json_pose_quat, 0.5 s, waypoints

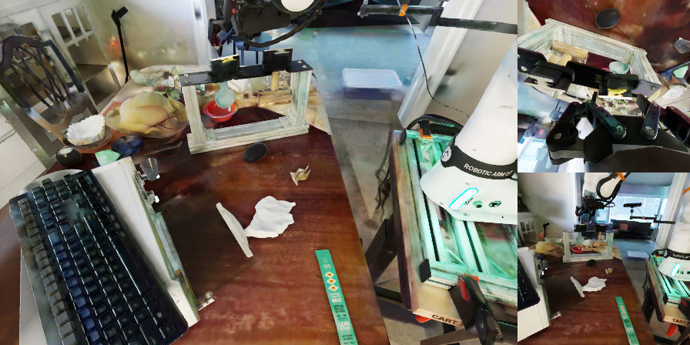R 628 -137 353, 33 -33 -88, 68 74 -2, 80. Camera 335 553 610, 21 -68 -70, -95 -30 0
{"arm": {"position": [0.628, -0.137, 0.353], "rotation": [0.220, 0.350, 0.905, -0.096], "gripper": 0.080}}

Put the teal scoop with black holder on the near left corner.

{"arm": {"position": [0.649, -0.148, 0.305], "rotation": [0.223, 0.358, 0.902, -0.092]}}
